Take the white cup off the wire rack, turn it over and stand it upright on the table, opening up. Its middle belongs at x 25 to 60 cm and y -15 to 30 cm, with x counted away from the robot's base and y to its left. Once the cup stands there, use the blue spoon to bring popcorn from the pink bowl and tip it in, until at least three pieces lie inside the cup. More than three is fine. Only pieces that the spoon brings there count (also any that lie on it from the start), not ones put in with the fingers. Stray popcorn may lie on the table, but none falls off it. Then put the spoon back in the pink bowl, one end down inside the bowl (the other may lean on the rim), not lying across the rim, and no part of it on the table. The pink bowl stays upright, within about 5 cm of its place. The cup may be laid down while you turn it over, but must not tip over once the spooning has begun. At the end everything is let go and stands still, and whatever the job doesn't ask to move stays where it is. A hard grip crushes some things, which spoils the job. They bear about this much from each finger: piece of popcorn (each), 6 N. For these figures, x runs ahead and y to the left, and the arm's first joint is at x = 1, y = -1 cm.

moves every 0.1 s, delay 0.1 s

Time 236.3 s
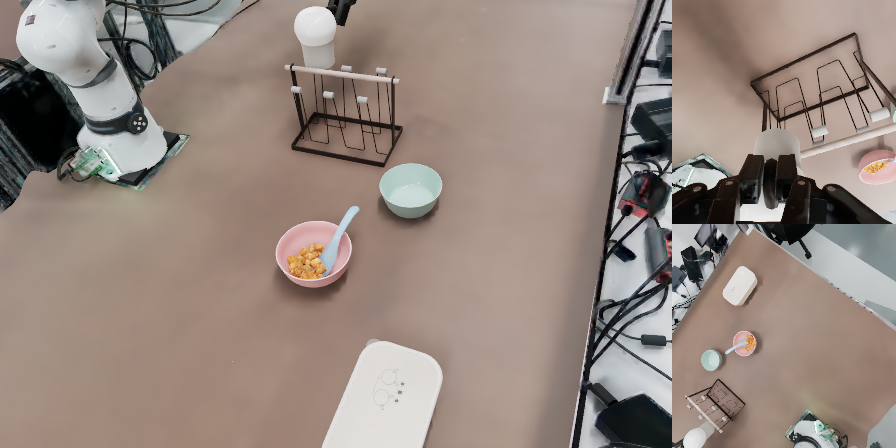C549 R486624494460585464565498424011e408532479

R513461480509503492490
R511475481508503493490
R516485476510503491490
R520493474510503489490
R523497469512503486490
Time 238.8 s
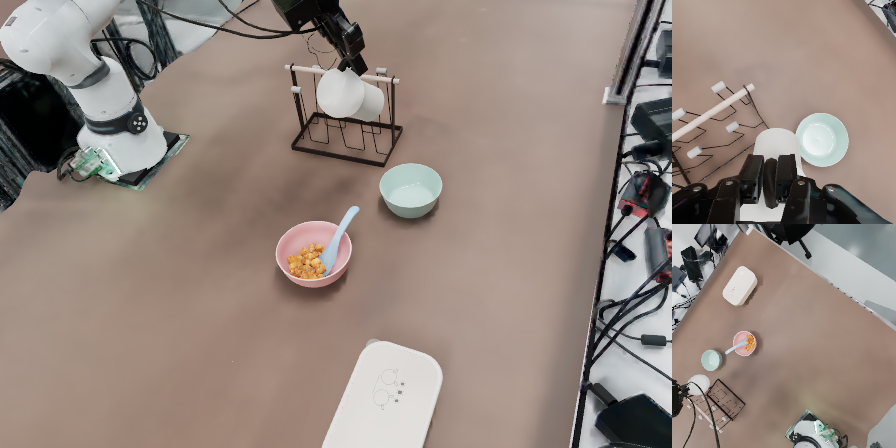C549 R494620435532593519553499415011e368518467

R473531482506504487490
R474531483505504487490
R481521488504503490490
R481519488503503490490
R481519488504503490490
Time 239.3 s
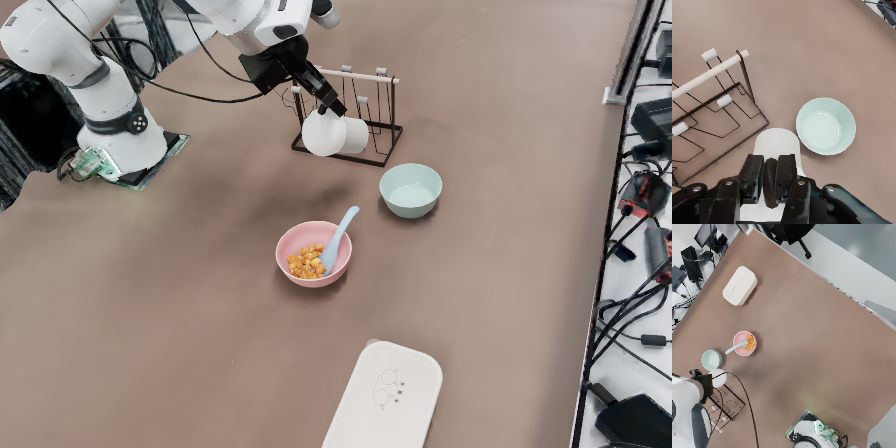C549 R485632429542587524551499414011e366518466

R477523485504504488490
R481518487503504491490
R479520485503504491490
R478520484504504491490
R474523482504504489490
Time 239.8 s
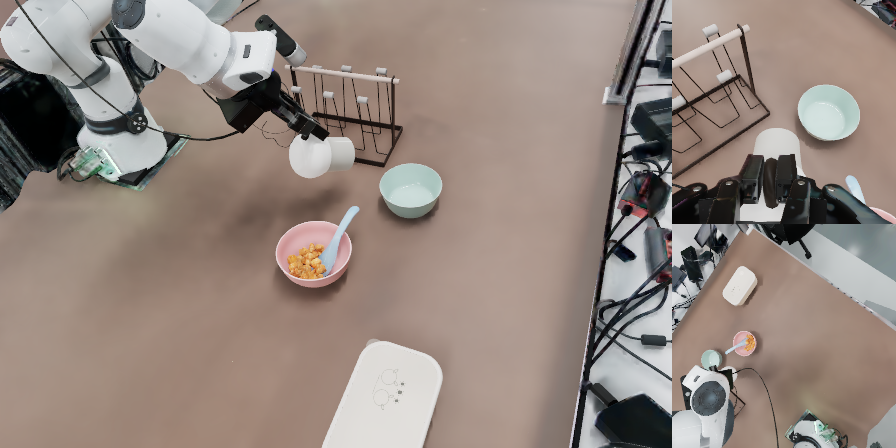C549 R477641425551581529550499413011e365518463

R479519485504503492490
R477518485505503492490
R476517485505503491490
R472518482506503489490
R477514484505503491490
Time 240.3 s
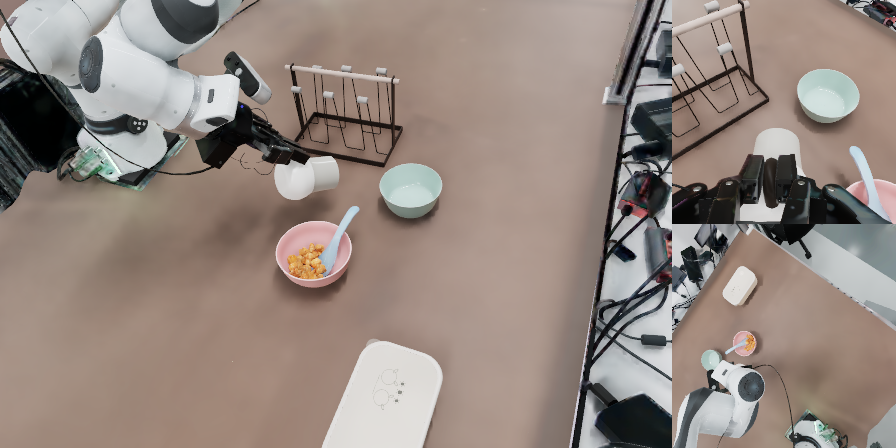C549 R467649420559574532548499412011e366518460

R480514484504503492490
R485513486504503493490
R488513488504503494490
R488513488503503494490
R493509490502503495490
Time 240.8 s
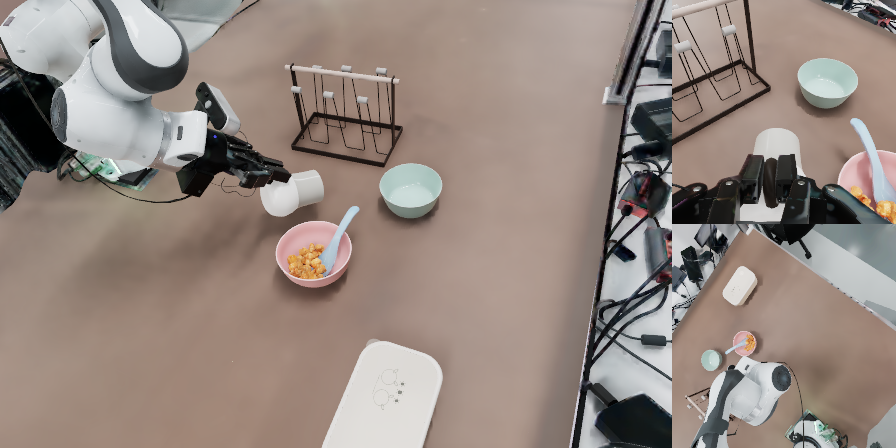C549 R458656416565568535547500412011e370519456

R497508491502502496490
R500507492501502497490
R501507492501502497490
R502507490501503497490
R502507489501503497490
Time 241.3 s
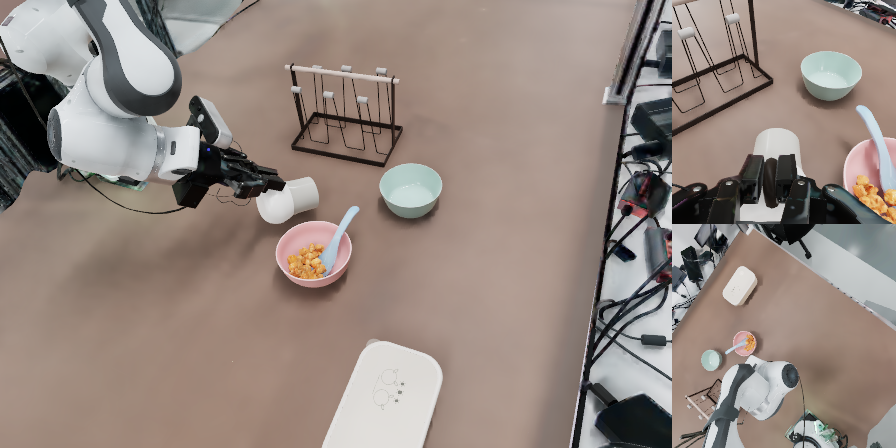C549 R455660416566566536548500412011e374520454

R502507488501503497490
R503505488501503497490
R503503488501503498490
R503503489500503498490
R503502490500503499490
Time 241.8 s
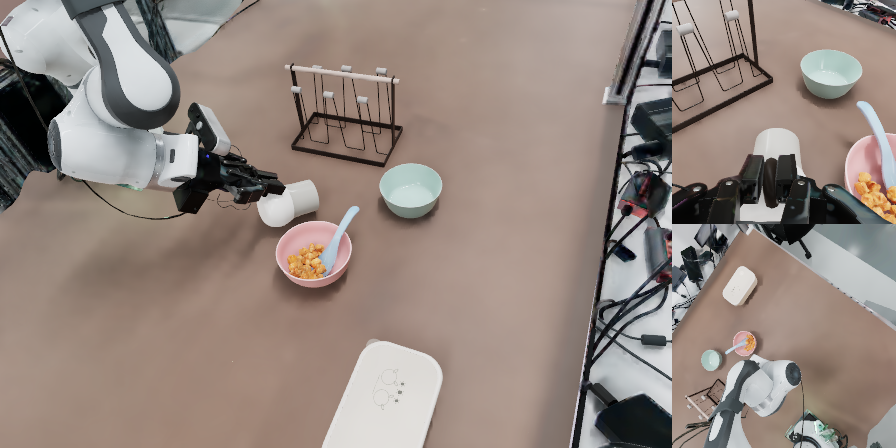C549 R455662416567564537547501412011e376521453

R503502490500503499490
R502502490
R502502490
R502502491
R501502494
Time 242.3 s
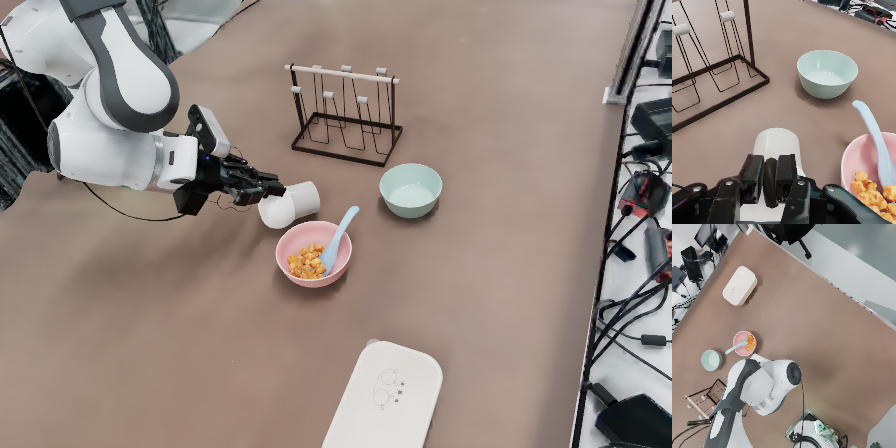C549 R455662414568564536546500411011e377521452

R501502497
R500501498
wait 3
R499503500
R499504500
R499504500500500500514
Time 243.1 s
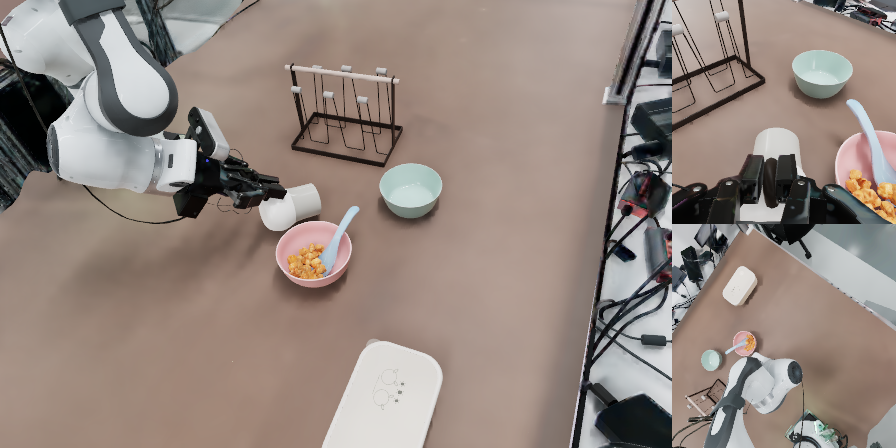C549 R456662413569563535545500411011e378521452

R499504500500500501509
R499504500500500501509
R501502501
hold
hold
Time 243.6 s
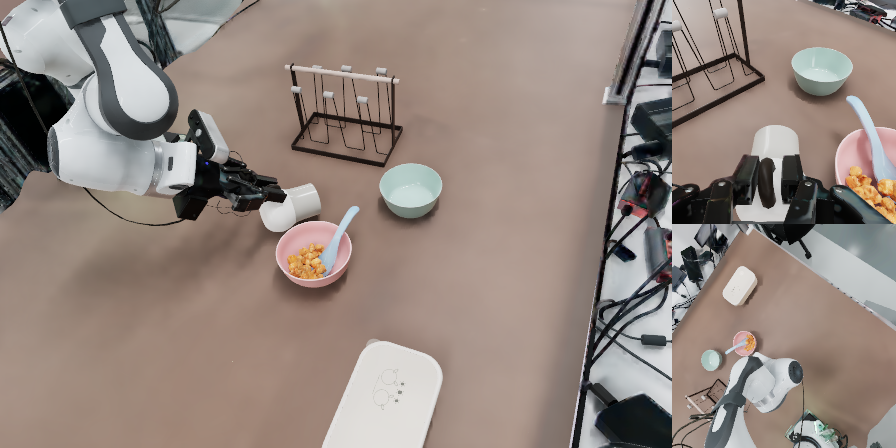C549 R455663413569564535545500411020e379522451

hold
hold
hold
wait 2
R499500499496500507500
R499500499492500515500
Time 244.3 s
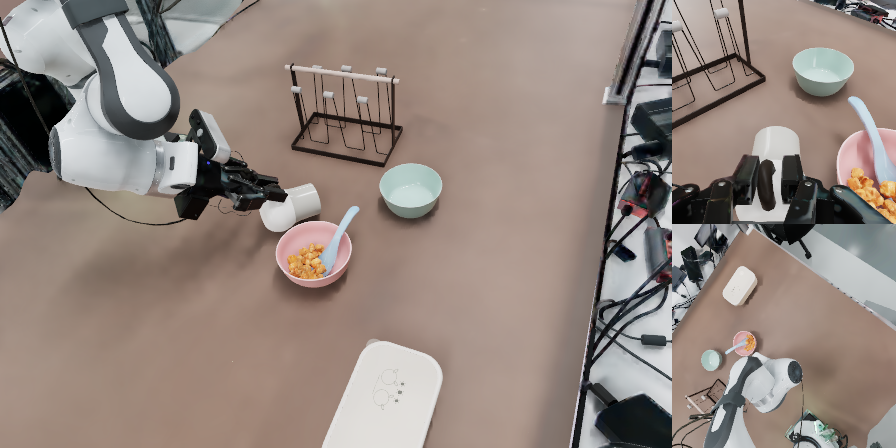C549 R456663413569564535545500411020e379521452

R498500500489500521500
R496500502488500525500
R493501504488500526500
R491500505488501526500
R490500505488501526500
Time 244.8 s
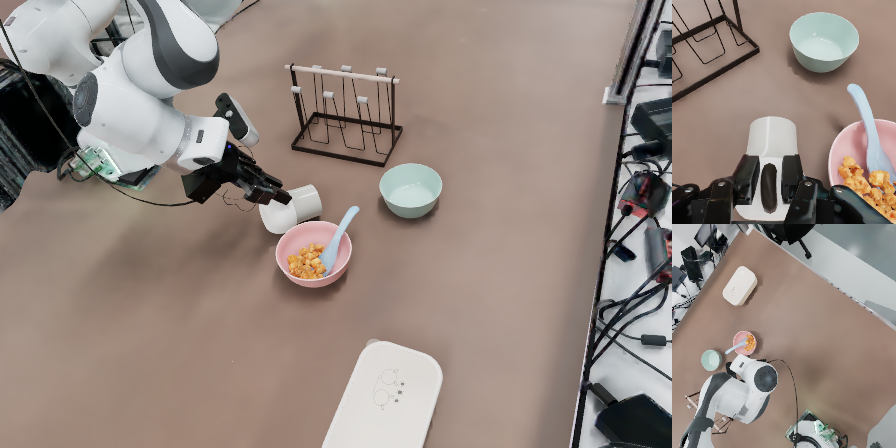C549 R457664412547585524546500411020e375520457

R489500504488502525500
R490499504488502524500
R490499503488502524500
R490499502488503524500
R491498499488503524500
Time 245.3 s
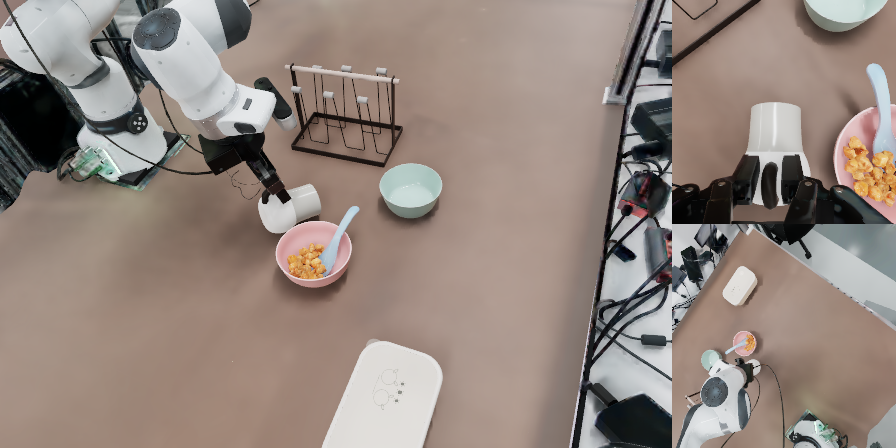C549 R456664413520597511547500412020e375519460

R491498497488503524500
R492499494488503525500
R492500492487503526500
R493502490487503527500
R494502490486503527500
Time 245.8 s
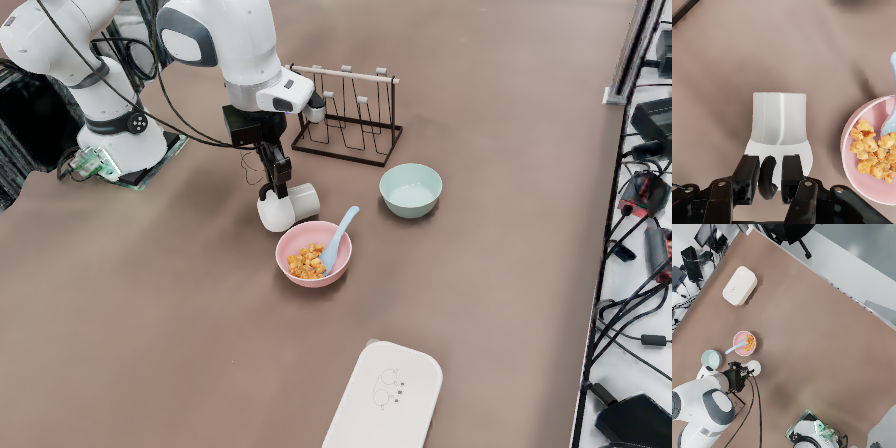C549 R455663415492600497547501412020e379520461

R496502490485503527500
R497501489484502527500
R497501488484502527500
R497500487484502527500
R497499486483502527500
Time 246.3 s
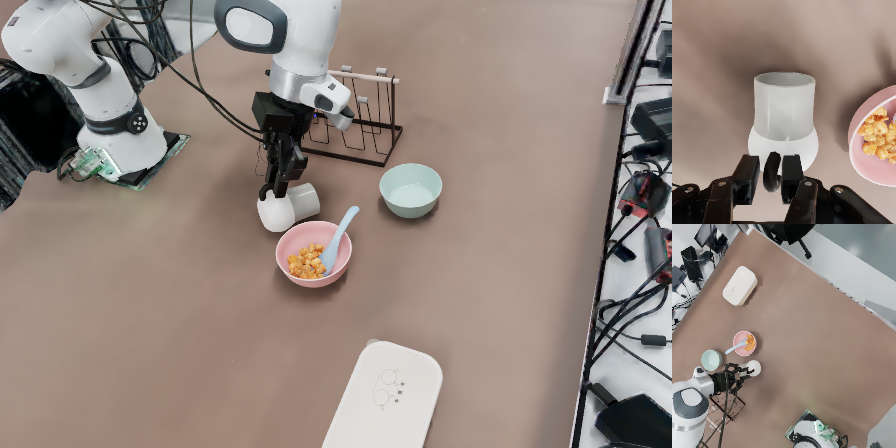C549 R453664415462591483547503412020e393524460

R498498485482502527500
R499497485482501527500
R501497485485501520500
R501497485488501513500
R499497485491501507500
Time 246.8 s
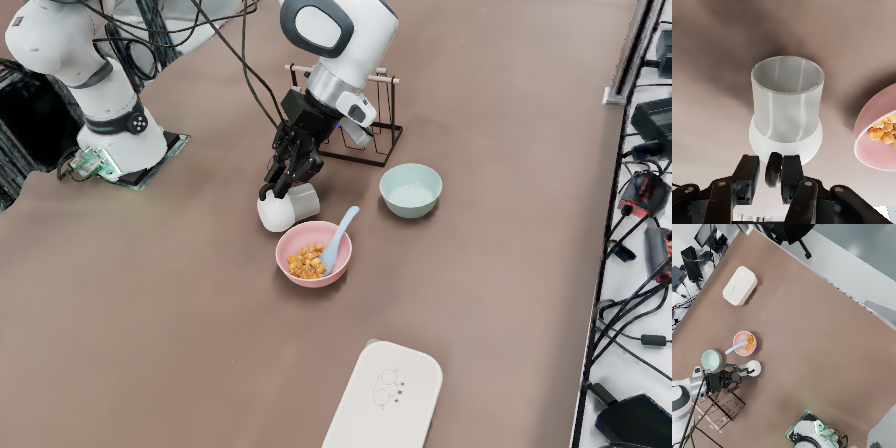C549 R453664415438574472546505411020e409533461

R497496485493502504500
R495496486493501503500
R495496487494501502500
R495496489495501502500
R497497492496501501500
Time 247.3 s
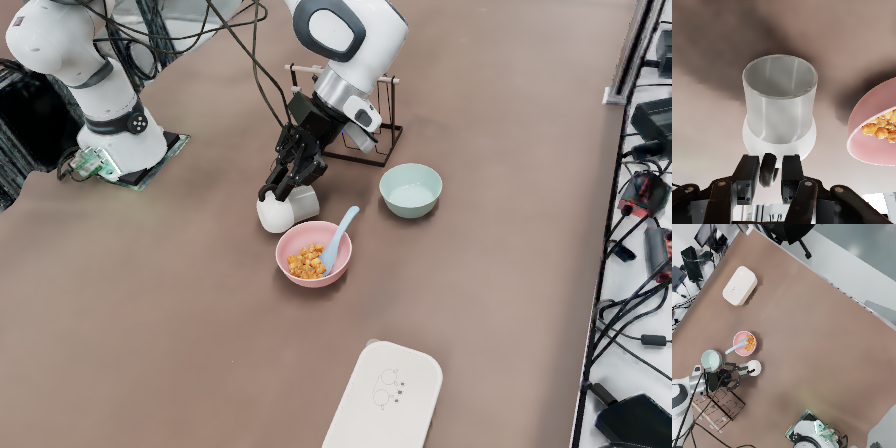C549 R453664413435570469545503411020e412535461

R498497495
R499498498
hold
R500499501
R500499502
